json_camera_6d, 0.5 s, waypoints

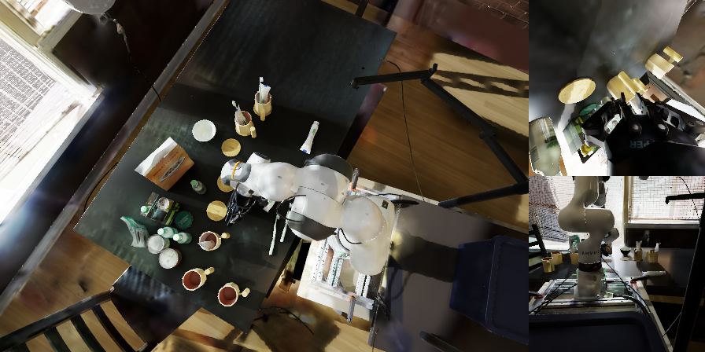R -155 200 1214, -43 81 39, 36 55 -75, 29. Camera 1337, 0 -24 -97
{"arm": {"position": [-0.155, 0.200, 1.214], "rotation": [0.829, 0.183, 0.529, 0.359, 0.551, -0.753], "gripper": 0.029}}

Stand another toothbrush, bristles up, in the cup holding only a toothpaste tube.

{"arm": {"position": [-0.067, 0.210, 1.210], "rotation": [0.759, 0.613, -0.220, -0.514, 0.357, -0.780], "gripper": 0.029}}
